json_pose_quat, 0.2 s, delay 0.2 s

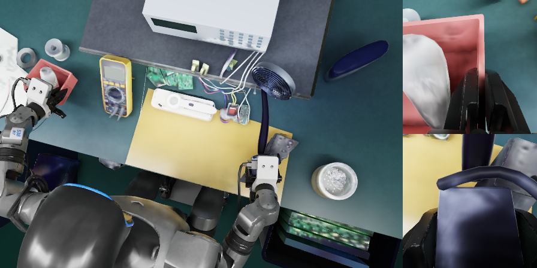R 188 -248 67, 60 13 -79, 20 -98 -1, 56. L 263 369 93, 73 -10 -68, -25 -96 -12, 5. Camera 183 -153 876, 6 11 -99, 24 -97 -9
{"right": {"position": [0.188, -0.248, 0.067], "rotation": [0.039, -0.941, -0.093, -0.324], "gripper": 0.056}, "left": {"position": [0.263, 0.369, 0.093], "rotation": [0.005, -0.906, 0.142, -0.400], "gripper": 0.005}}

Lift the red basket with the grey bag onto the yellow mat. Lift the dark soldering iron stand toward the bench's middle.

{"right": {"position": [0.175, -0.239, 0.070], "rotation": [0.056, -0.934, -0.143, -0.323], "gripper": 0.015}, "left": {"gripper": 0.000}}
